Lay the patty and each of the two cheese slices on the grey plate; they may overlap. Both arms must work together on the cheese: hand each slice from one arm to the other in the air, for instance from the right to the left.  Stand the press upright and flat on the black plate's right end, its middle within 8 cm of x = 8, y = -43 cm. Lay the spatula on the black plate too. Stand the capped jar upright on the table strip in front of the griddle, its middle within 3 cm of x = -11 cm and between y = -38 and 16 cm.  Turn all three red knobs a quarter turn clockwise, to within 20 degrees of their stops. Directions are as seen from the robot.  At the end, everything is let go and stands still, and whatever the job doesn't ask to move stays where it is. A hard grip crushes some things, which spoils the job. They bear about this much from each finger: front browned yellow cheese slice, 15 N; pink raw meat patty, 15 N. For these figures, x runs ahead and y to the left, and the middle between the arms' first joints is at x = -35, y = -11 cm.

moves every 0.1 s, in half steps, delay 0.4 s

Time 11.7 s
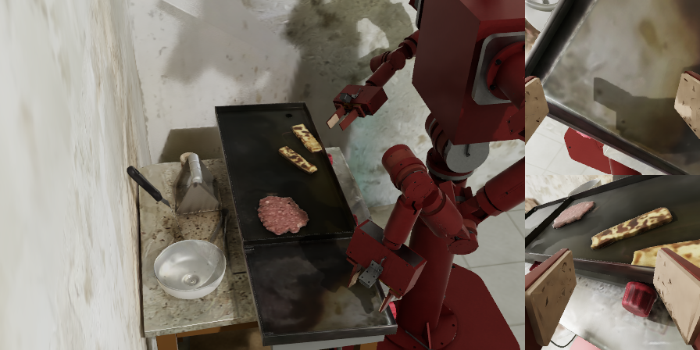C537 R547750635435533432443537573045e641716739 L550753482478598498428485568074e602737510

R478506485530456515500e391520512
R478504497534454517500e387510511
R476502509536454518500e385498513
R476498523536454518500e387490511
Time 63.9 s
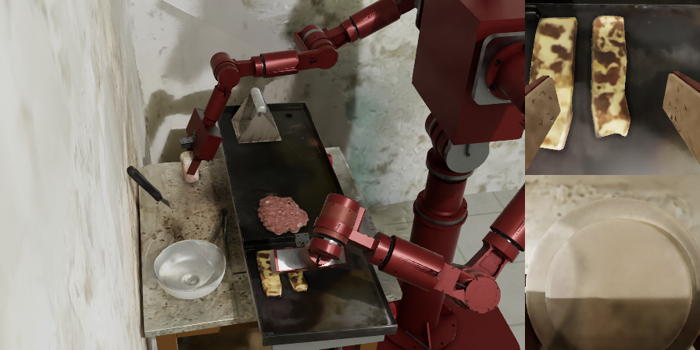C537 R445772617459590486468500595046e538706659 L515748501490577563599500515060e590714450

R498470500
R498470500
R498482500e503496490
R500494500e505498491
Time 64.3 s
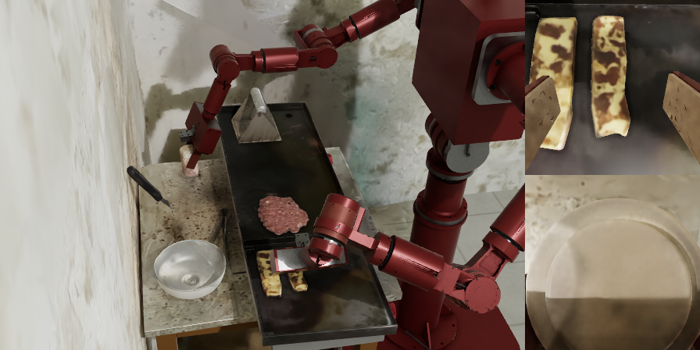C537 R444766617459590486467500595046e538706659 L515748501490577563599500515060e590714450

hold
hold
hold
hold
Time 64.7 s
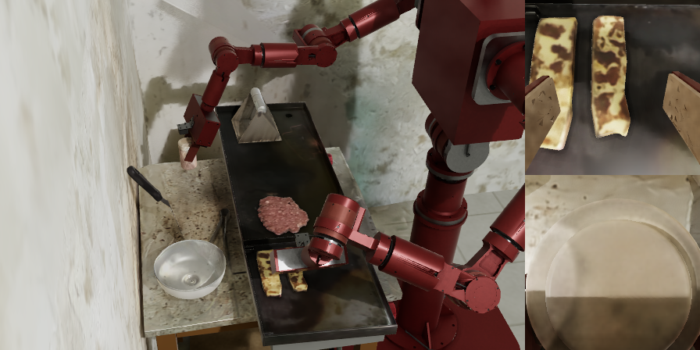C537 R444761617459590486468500595046e538705658 L515748501490577563599500515060e590714450

R500498498e500502500
R503492494498502502490e504506501
R509482491496506501490e508512499
R517474484496508501490e510516500
R526468476495508503490e514520500
R535462469493508505490e518526501
R548460461491508505490e522528501
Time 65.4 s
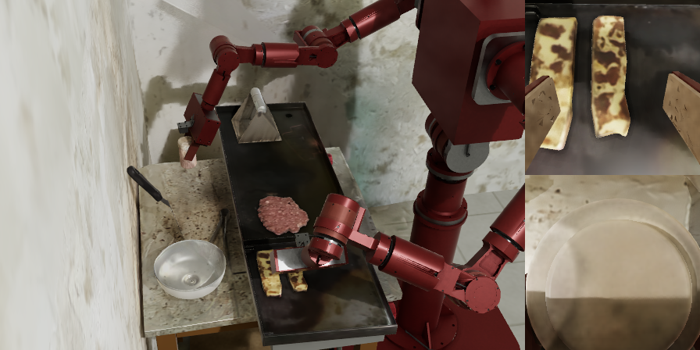C537 R444759616458590486469501595046e538705658 L515748501490577563599500515060e590714450

R564458453490508502490e524530502
R579458447488506502490e524530502
R596460442488504502490e528532502
R613466438490502500490e530532501
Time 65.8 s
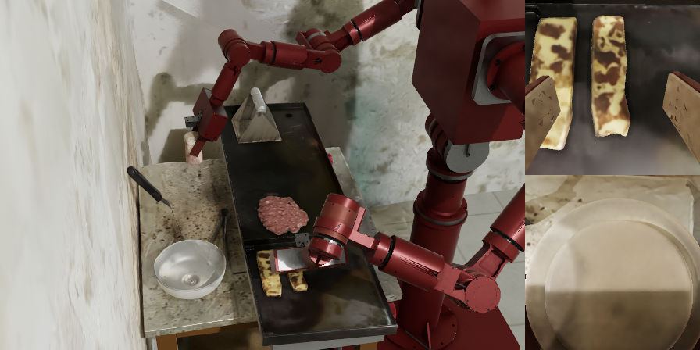C537 R450752611455588484476505597046e541710658 L515748501490577563599500515060e590714450

R628470441490498498490e530530503
R642474445488496498490e532532505
R651482452490496497490e532530505
R658488461493494495490e532528503
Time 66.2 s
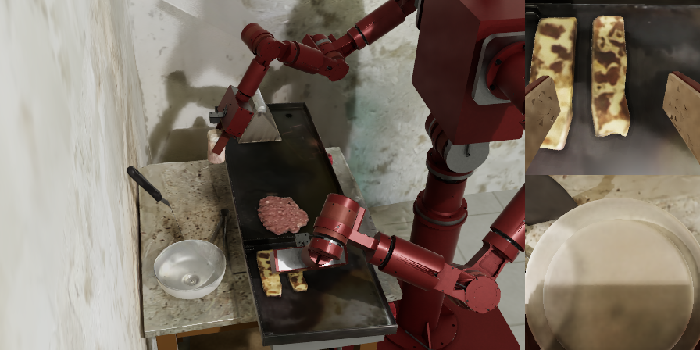C537 R465744601452585480480512597046e546715658 L515748501490577563599500515060e590714450

R660492472493490495490e532528505
R656498483493490495490e531526507
R651502495495492495490e529524507
R639504505497490495490e528520504
